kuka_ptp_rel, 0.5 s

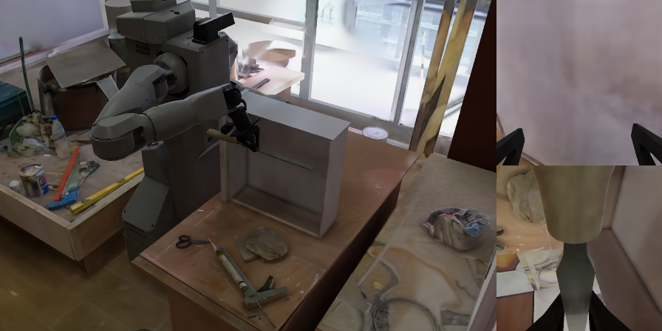R joints -96 -67 93 141 19 10 74, 402 -128 391, 37 18 -91, -2 98 19, 19. L joints -33 32 10 -127 30 6 50, 366 177 261, 48 -88 -4, -88 -48 0, 89. Camera 1199 -1331 1299, -47 68 -56, 82 57 0

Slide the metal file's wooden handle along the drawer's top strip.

R: PTP_REL {A1 14.00, A2 6.18, A3 -0.55, A4 -5.85, A5 13.03, A6 0.12, A7 1.53}
R: GRIP(0.0)
L: GRIP(89.9)
